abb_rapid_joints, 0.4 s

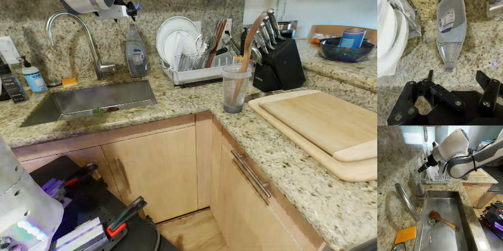R joints 27 27 6 -96 -11 175 6, 710 465 299, 66 43 -61, -55 83 -1, 88. Camera 46 -430 348, 66 52 -54, 60 -80 -4
MoveAbsJ [26.7,26.5,6.4,-96.1,-10.5,174.6,6.3], vmax, fine, tool0;
g_MoveTo 88.1;

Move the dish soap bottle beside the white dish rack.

MoveAbsJ [26.6,26.3,6.6,-96.3,-10.8,174.6,6.6], vmax, fine, tool0;
g_MoveTo 88.8;
